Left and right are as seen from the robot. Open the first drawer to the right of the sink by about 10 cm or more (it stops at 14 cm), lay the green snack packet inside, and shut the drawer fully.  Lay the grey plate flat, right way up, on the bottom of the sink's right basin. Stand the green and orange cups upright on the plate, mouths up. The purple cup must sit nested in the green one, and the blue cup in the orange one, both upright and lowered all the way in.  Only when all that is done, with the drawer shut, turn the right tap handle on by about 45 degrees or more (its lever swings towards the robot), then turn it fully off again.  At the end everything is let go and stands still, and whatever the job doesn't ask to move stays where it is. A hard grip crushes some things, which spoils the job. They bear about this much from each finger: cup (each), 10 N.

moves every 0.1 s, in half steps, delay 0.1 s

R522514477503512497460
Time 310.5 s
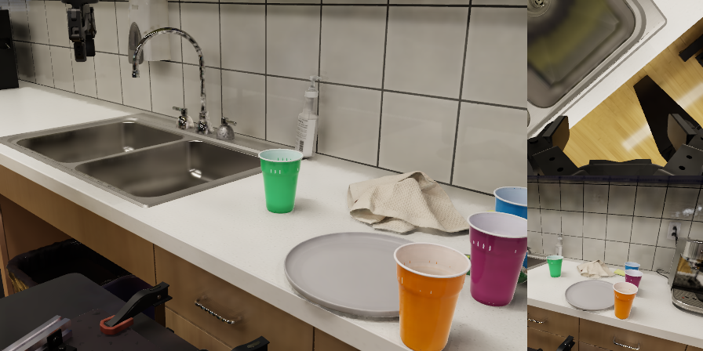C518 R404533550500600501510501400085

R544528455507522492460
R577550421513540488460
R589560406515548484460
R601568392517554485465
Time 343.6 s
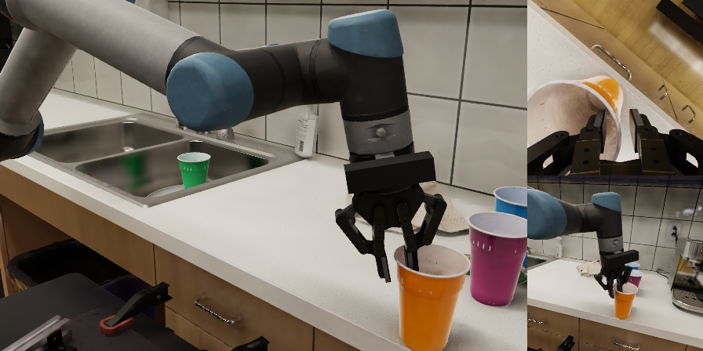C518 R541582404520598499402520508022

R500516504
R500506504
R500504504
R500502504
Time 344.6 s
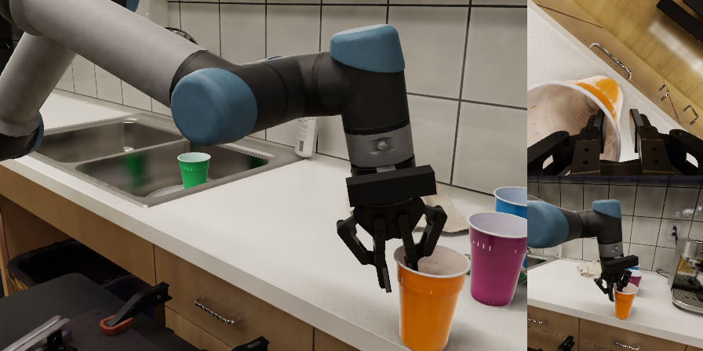C518 R542585405519598499402519508022

R500500500500500500484
R500500500500500500485
hold
R495468502
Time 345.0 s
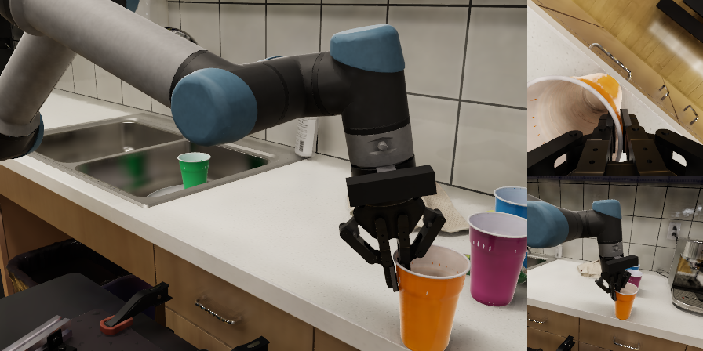C518 R542585405519598499402519508006

R491436505
R473418535
R460422562
R439450605
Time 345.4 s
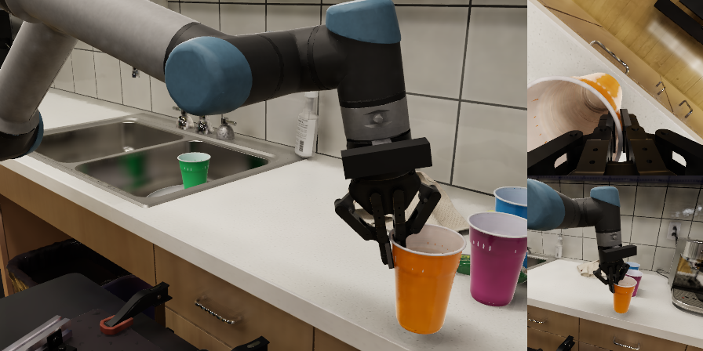C518 R539577408519598499402519508006

R431472625
R424492642
R424492642
R423492644
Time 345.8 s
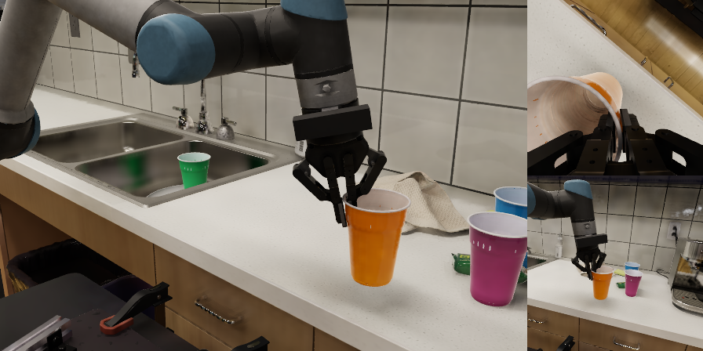C518 R527573431519598499402519508006

R423492644
R424494642
R424494642
R424496642
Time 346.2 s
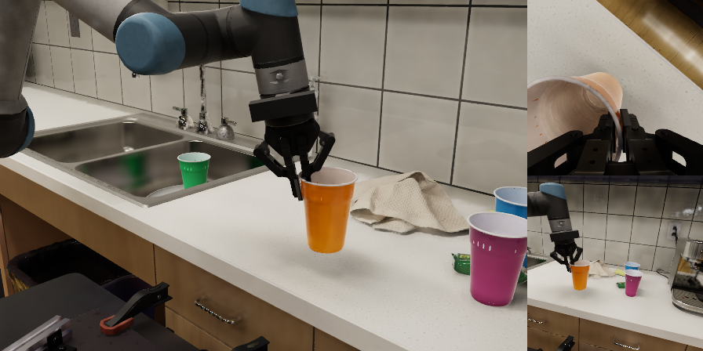C518 R513573457519598499402519508006

R423496644
R424496642
R422496641
R422496641
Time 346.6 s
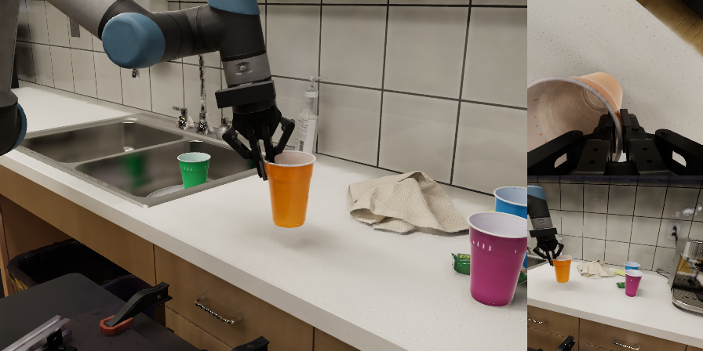C518 R499574482519598499402519508006

R422498643
R423498644
R423498644
R424498642
